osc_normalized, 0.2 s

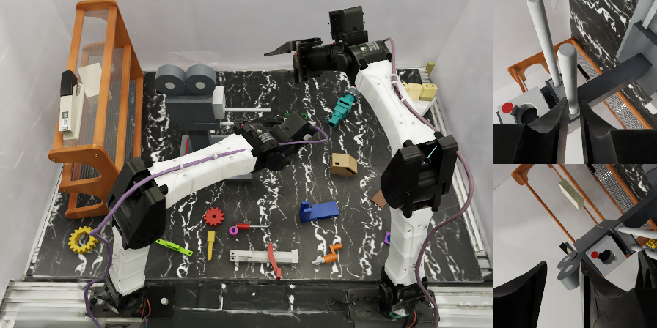R 472 -31 307, 42 77 -48, -64 -12 -76, 34. L 372 45 208, 84 25 -49, -50 0 -86, 10. Camera -172 -4 921, 52 4 -85, 2 -100 -4

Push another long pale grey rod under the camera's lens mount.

[0.000, 0.000, 0.000, 0.000, 0.000, 0.000, 0.22, -0.003, -0.036, 0.001, -0.015, -0.010, -0.018, 0.21]
